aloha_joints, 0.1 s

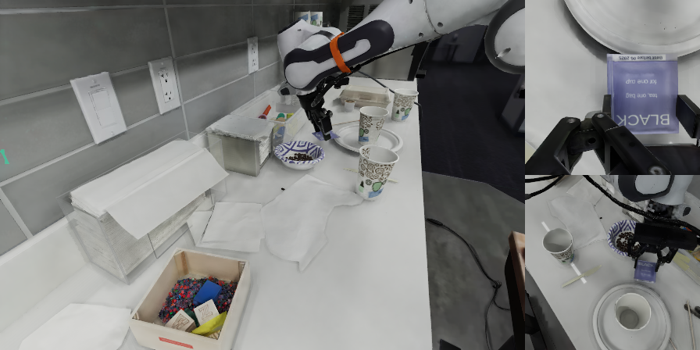R joints -10 50 -10 -63 -12 104 -62, 667 -287 49, -26 -29 -92, -74 67 0, 63. Camera 402 504 413, 45 -71 -54, -85 -53 -1
[-0.175, 0.881, -0.181, -1.104, -0.218, 1.808, -1.077, 0.72]

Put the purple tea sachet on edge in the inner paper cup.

[-0.230, 0.744, -0.149, -1.279, -0.155, 1.936, -1.135, 0.25]
